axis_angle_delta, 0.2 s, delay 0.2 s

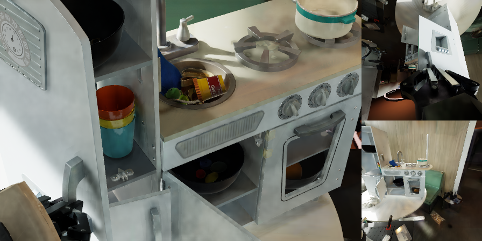R 399 358 157, 48 -69 -54, 82 57 1, 16. Camera -43 503 670, 63 -43 -65, -57 -82 0

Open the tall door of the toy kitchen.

position: 0.3 3.9 0.1; rotation: 0.60 0.57 -0.55 2.7; gripper: 0.0
